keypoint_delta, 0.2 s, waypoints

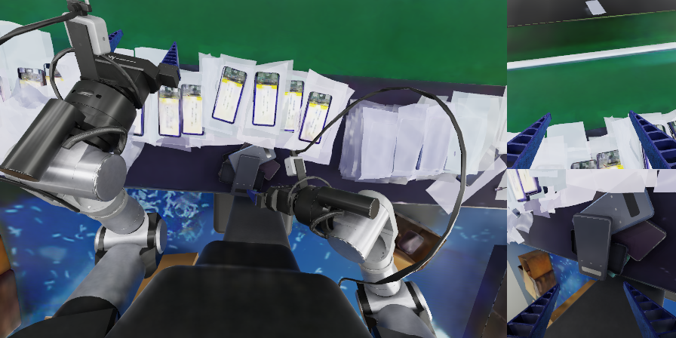R 19 588 -200, -62 79 2, 78 62 -9, 86. L -207 463 141, 17 60 78, 98 -2 -20, 103. Camera 716, -1 97 -23, 100 1 0

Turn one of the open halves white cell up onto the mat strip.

R470499514523535496532505487
